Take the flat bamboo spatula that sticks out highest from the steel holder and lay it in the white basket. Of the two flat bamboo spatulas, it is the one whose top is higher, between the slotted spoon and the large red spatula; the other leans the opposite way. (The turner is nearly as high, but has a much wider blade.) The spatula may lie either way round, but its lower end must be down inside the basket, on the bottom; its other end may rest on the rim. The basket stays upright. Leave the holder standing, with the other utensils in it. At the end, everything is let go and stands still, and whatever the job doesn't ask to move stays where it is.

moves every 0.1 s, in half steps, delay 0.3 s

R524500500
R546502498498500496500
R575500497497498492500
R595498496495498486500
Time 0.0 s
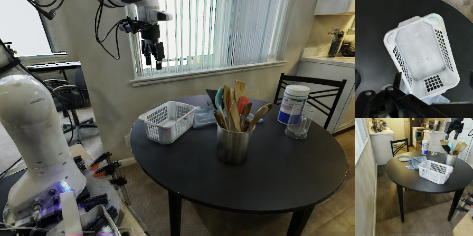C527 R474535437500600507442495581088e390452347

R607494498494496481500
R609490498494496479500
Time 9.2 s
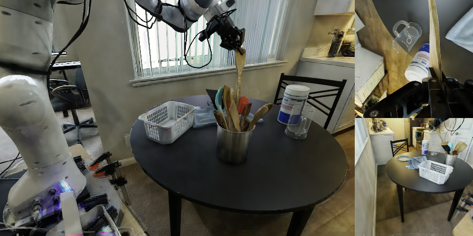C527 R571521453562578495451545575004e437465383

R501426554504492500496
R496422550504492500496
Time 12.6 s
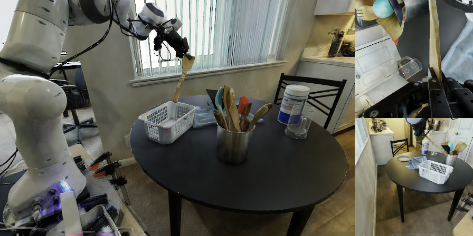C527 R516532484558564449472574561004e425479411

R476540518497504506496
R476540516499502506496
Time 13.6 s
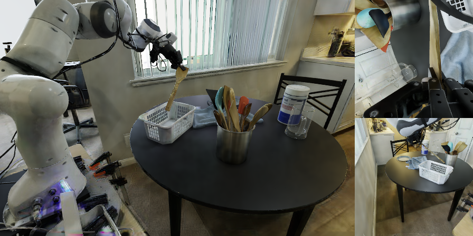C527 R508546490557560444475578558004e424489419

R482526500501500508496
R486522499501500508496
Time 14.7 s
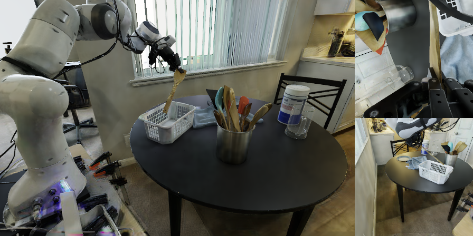C527 R505550491556561444474577558004e423490420

hold
R498496500
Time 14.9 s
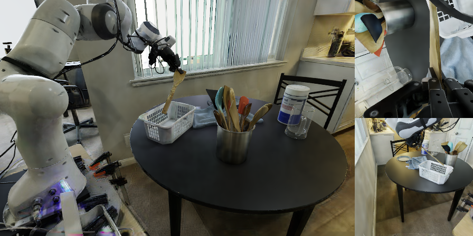C527 R505551491555562444473576559004e424490420

R498496500
R498496500
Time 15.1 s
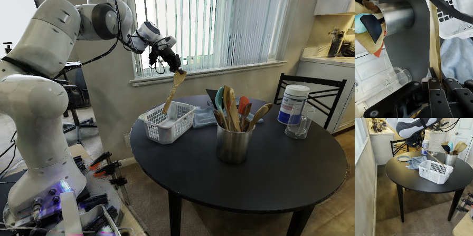C527 R505551491554563444473576559004e424490420

hold
hold
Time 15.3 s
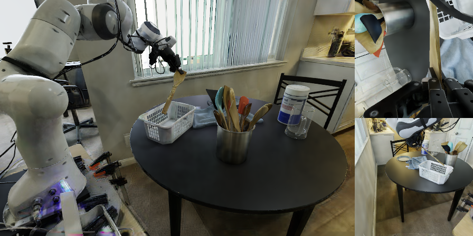C527 R505551491554563444472576558004e424489420

hold
hold
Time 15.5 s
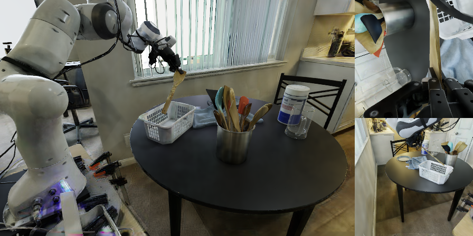C527 R505551491554563444472576558004e424489420

R502502504
R502502504
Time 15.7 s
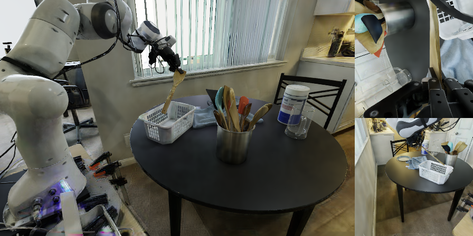C527 R505550490554563444472576558004e424489419

hold
hold
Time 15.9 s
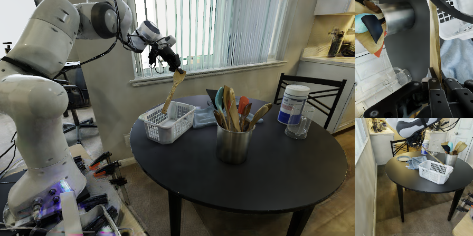C527 R505551490554563444472576558004e424489419

hold
hold
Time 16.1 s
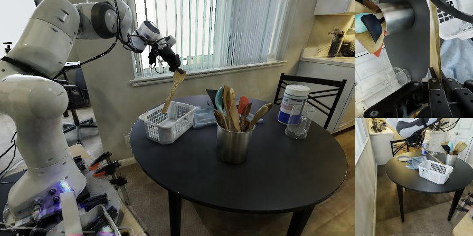C527 R505551491554563444472576558004e424489419

R502520502
R502540502
R504566502
R504584502498504498496
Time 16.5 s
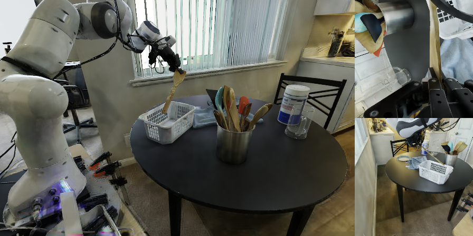C527 R505551491554563444472576558004e424489419

R506596501
R508598503500506498496
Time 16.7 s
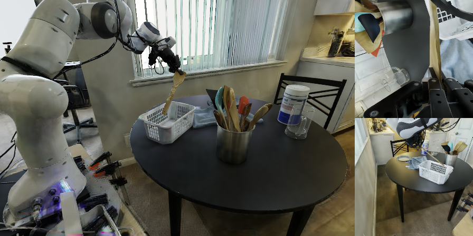C527 R505553491554563445470576558004e424489419

R508570503
R508562503
